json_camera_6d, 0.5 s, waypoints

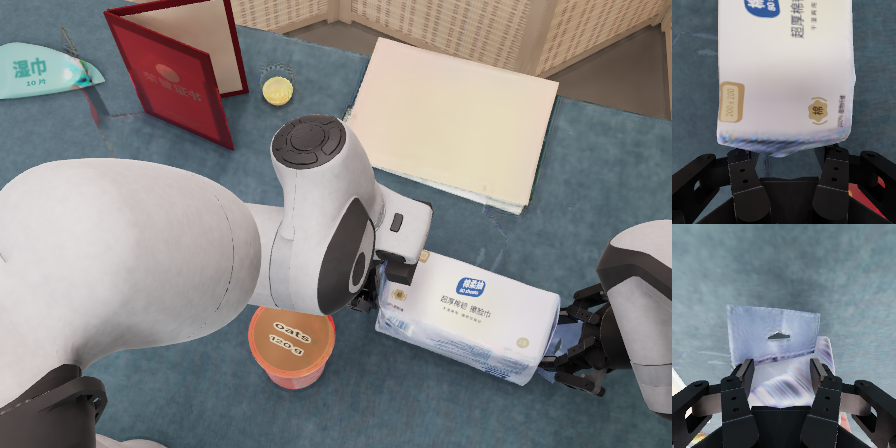R 273 145 921, -46 18 87, -33 87 -35, 50. L 55 71 946, 24 45 86, -33 87 -36, 50. Camera 1005, 0 -38 -92
{"right": {"position": [0.273, 0.145, 0.921], "rotation": [0.824, 0.451, 0.342, -0.333, 0.875, -0.353], "gripper": 0.050}, "left": {"position": [0.055, 0.071, 0.946], "rotation": [0.913, 0.193, -0.359, -0.326, 0.874, -0.361], "gripper": 0.050}}

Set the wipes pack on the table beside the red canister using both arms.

{"right": {"position": [0.288, 0.180, 0.909], "rotation": [0.849, 0.345, 0.400, -0.191, 0.907, -0.376], "gripper": 0.050}, "left": {"position": [0.072, 0.140, 0.920], "rotation": [0.947, 0.074, -0.312, -0.194, 0.907, -0.374], "gripper": 0.050}}
